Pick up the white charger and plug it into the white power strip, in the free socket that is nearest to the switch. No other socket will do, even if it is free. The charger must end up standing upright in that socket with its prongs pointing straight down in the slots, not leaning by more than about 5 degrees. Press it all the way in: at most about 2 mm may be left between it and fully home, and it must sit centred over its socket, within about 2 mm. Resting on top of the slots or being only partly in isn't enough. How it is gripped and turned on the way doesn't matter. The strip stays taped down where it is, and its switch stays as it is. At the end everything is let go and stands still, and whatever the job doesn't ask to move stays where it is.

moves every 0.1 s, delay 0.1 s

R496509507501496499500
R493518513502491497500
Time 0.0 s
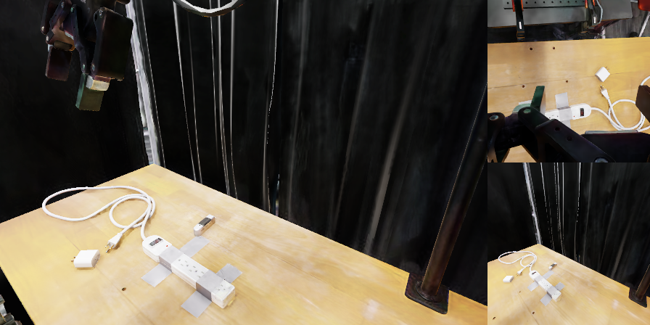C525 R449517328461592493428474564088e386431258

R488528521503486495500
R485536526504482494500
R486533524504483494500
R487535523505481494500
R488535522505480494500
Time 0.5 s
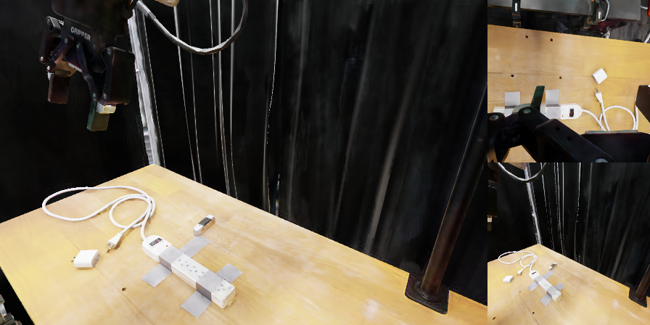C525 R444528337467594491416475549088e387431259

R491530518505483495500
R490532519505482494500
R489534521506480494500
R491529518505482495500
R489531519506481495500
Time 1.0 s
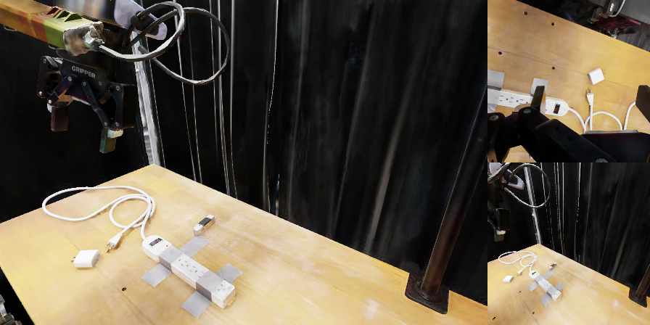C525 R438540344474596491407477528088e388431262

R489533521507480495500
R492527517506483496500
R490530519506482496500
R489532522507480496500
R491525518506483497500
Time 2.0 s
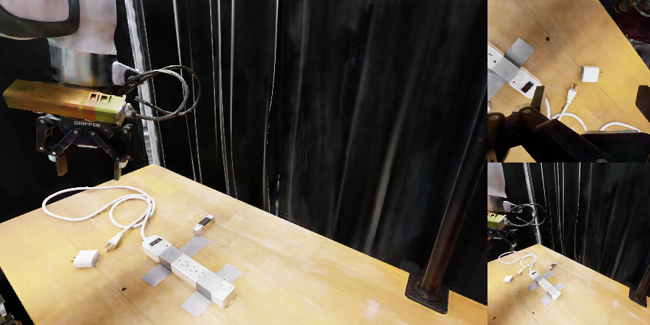C525 R429562358484599497404484478088e391432273

R484539524511475500500
R485538523511475501500
R486537523511475502500
R487536522511474502500
R488535522511474502500
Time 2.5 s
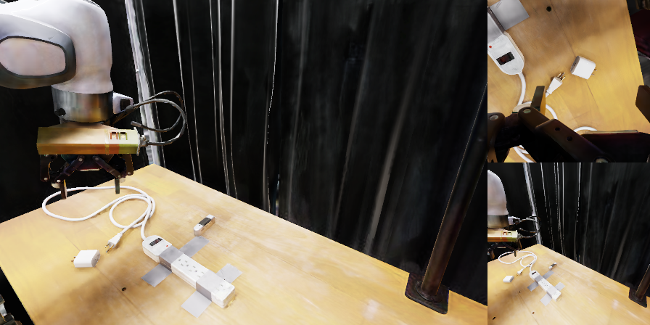C525 R423576364481598504416486448088e394434284

R489534521510474502500
R489534521510475503500
R490533522510475504500
R491532522510475504500
R493532521510475505500
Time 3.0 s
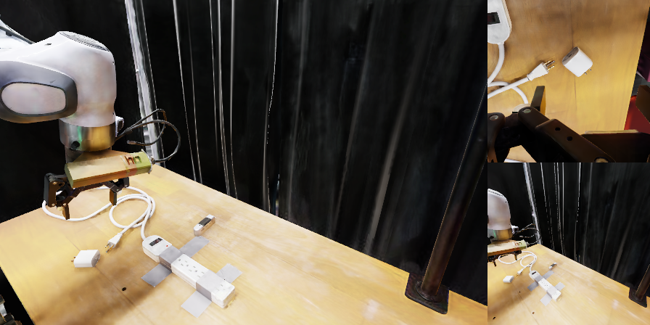C525 R417588369474596507438489423088e398438296

R495531520510475506500
R496531519510475506500
R495530518509475507500
R493529516508475508500
R492527515508475509500
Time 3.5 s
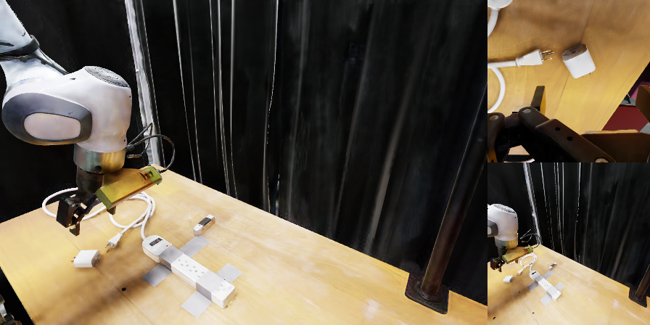C525 R414599372466594506466494406088e403445306

R494518514506482508500
R495516513506484508500
R495513512505485508500
R495512510505485508500
R496509509504489506500
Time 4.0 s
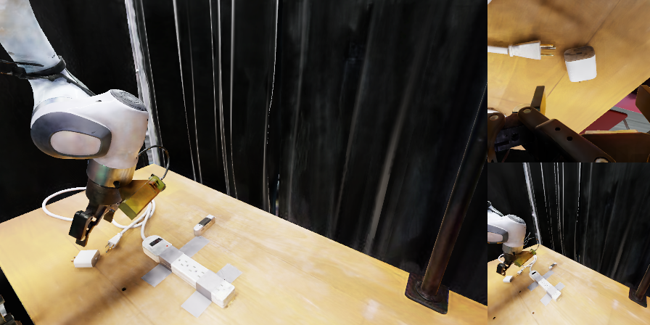C525 R412606374458591502487497401088e409451313

R498508507503489506500
R498507506502489505500
R498507505502488506500
R498507505502488506500
R498507505503489505500
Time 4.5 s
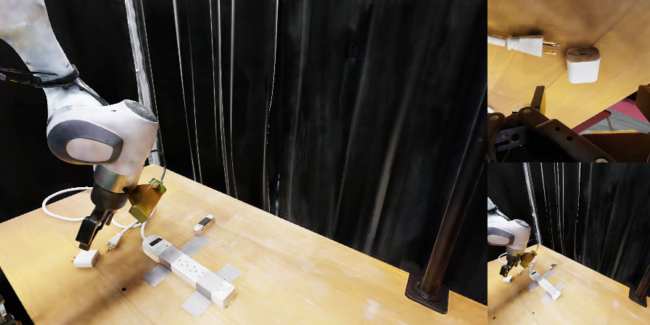C525 R411609374453588499499498400088e412454316

R499505505502492504500
R499502504502494503500e512507500
R500500504501496503500e510504499
R501498503501497502500
R502498503
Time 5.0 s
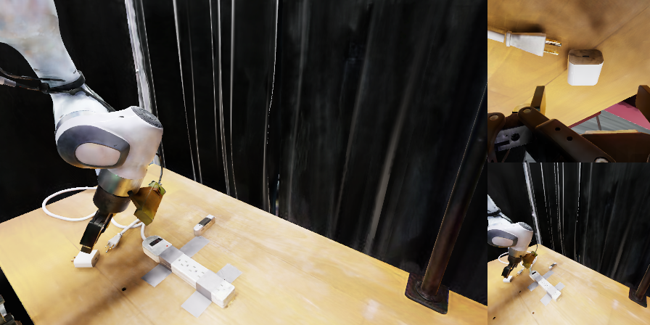C525 R410611374451587497505499400088e414457317

R501497503
R500498503
R500499502
hold
hold
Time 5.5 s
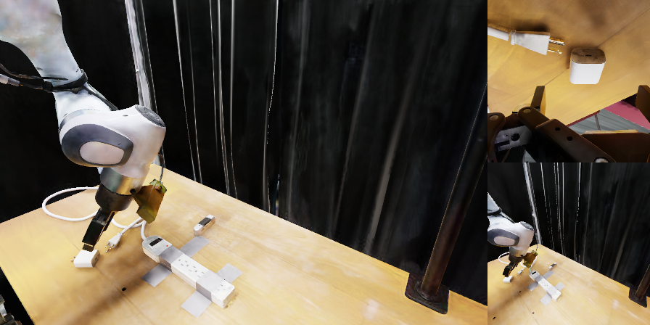C525 R411611375450587497507500400088e415457317

hold
hold
hold
hold
R495509497500501500484
R490519495500501500484
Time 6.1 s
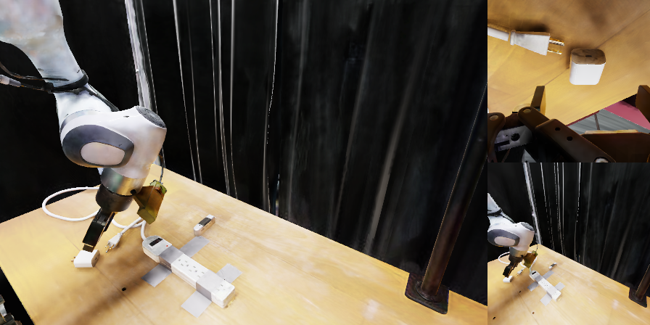C525 R410611375450587496507500400085e415458317

R486527494500501500475
R486530495501502499484
R488528497501503499488e513516507
R490523499502503499494e514514504
R493518500502503499500
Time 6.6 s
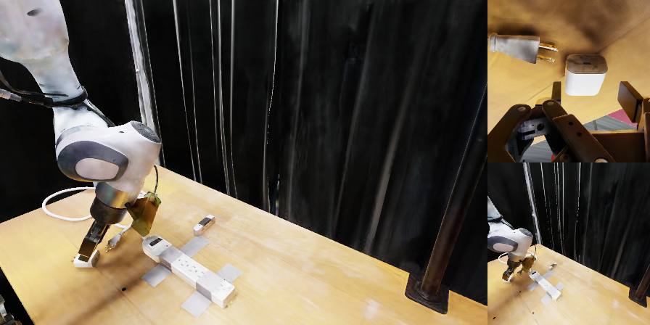C525 R405620373449586495507499400059e418462320

R496514499
R498512499
R498509499
R498509500e508506499
R498510500e510506499
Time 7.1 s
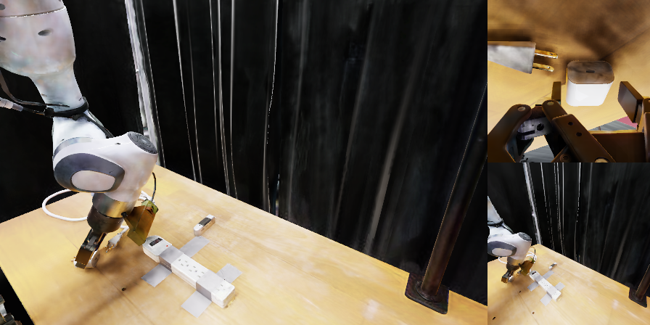C525 R403623373448585496507500400059e421465321

R498510499
R500508498499502497500
R501506498499502497500
R501504499499502497460
R501503500499502497460
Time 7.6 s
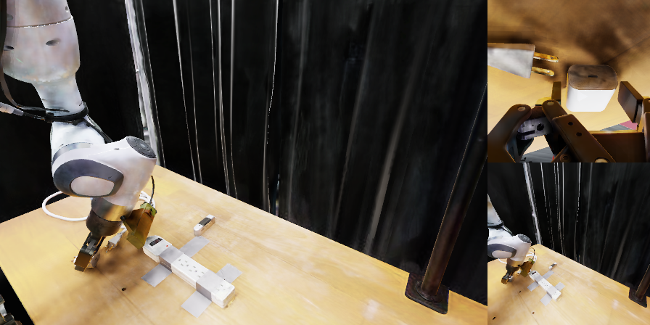C525 R402625373448585497508501400056e423467321

R502502500499502497460
R501502499499502498460
R501502499499502498460
R501502498500501498460
R501502498500501498460
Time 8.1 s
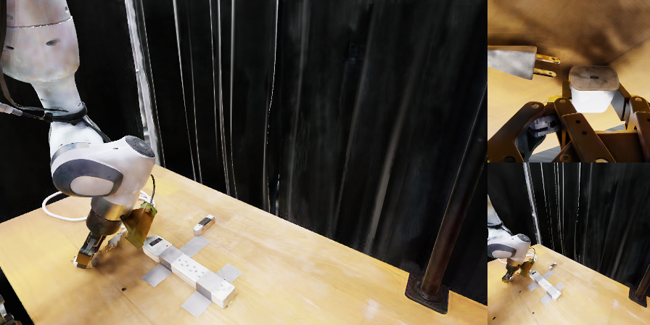C525 R402625373449586497506500400042e423467321

R501502498
R501502498
R501502498
R501502498
R501502498
R501502498
R501502498
R501502498
R501502498
R501502498
R501502498
R501502498
R501502498
R501502498
R501502498
R501502498
R501502498
R502489498500501497490
R504475497500501496490
